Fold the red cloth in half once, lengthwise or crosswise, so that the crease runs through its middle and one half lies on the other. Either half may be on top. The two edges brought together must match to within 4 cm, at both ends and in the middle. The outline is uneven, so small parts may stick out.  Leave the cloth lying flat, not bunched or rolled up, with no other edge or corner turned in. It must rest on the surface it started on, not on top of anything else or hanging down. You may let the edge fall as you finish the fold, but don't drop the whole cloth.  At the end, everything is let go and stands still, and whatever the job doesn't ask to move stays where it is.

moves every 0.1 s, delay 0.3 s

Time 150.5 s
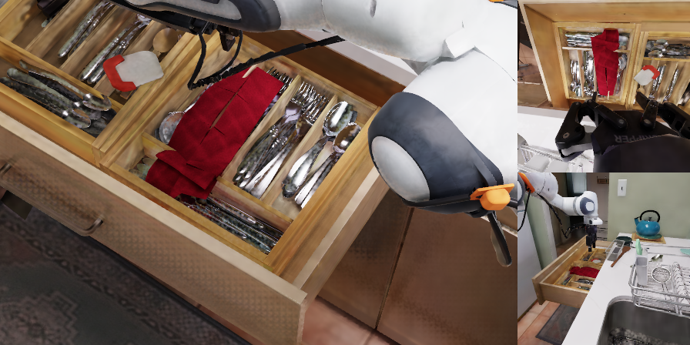C559 R480755458512599498414512550089e548664369

R502497498
R501497499
hold
hold
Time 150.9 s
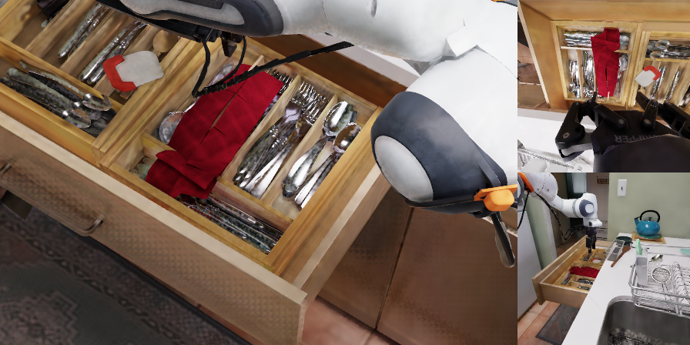C559 R481757458512599499414511550089e549663368

R499502501
R499502502
R499502502
R499501502
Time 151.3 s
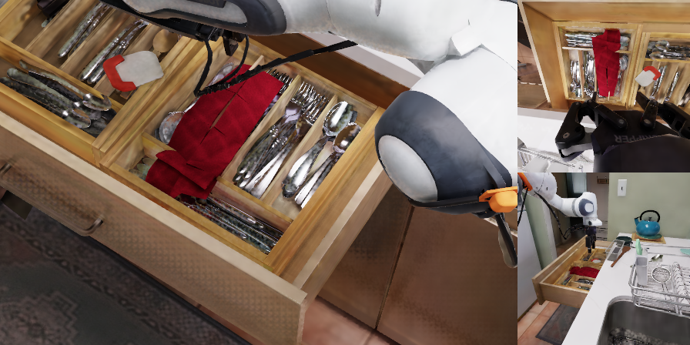C559 R481756457511599499414510550089e549662368

R498501502
R498501502
R498501502
R498501502
R499501502
R499501502
R498501502
R498501502
R499500502
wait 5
